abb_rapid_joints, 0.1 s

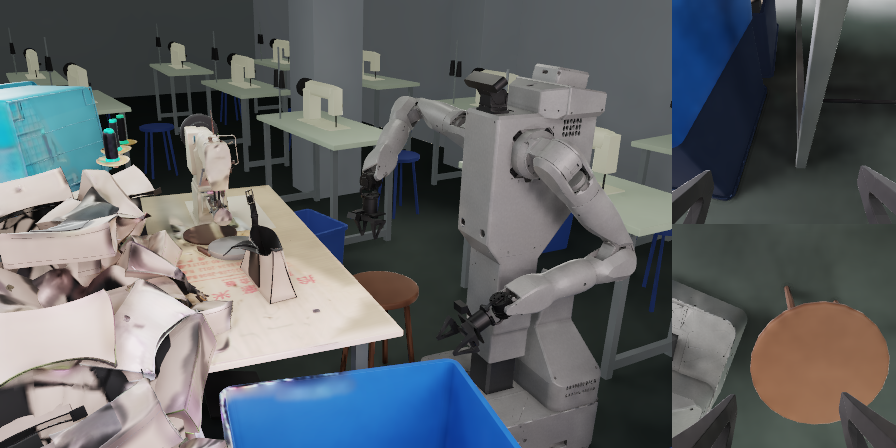R joints 36 -97 -6 128 -112 -54 -31, 355 -357 20, 4 5 -100, 39 -92 -3, 62. L joints -42 6 2 -121 7 17 -2, 362 253 -118, 88 1 -47, 1 -100 0, 89. Torso joints -441. Base. Head 0 36. Camera 1282 1684 879, -34 -88 -34, -93 36 0
T_ROB_R: MoveAbsJ [35.7,-96.6,-6.5,128.0,-112.2,-54.0,-31.2], vmax, fine, tool0;
T_ROB_R: g_MoveTo 61.8;
T_ROB_L: MoveAbsJ [-41.5,5.5,2.0,-121.0,6.6,17.4,-1.9], vmax, fine, tool0;
T_ROB_L: g_MoveTo 89.4;
Set_torso [-441.2];
Set_base [0.0,0.0,0.0];
Set_head [0.0,35.5];

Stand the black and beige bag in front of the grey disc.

T_ROB_R: MoveAbsJ [31.7,-102.5,-2.5,127.2,-112.0,-53.6,-25.0], vmax, fine, tool0;
T_ROB_R: g_MoveTo 61.6;
T_ROB_L: MoveAbsJ [-42.1,5.6,2.0,-122.2,6.6,17.9,-2.0], vmax, fine, tool0;
Set_torso [-446.2];
